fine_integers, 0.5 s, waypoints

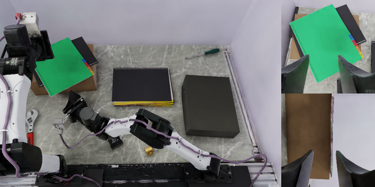R 329 287 112, 66 75 -5, 5 2 100, 42. L 398 350 348, 89 10 -45, 12 -99 0, 51. Camera -186 5 971, 52 -3 -85, -2 -100 2
32905,28663,11227,7187,18506,17822,4154,39783,34957,34800,-26230,-1525,-16119,5089

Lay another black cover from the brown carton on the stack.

33016,29368,11471,6776,18144,17962,4212,39783,34967,34780,-26226,-1494,-16110,5201
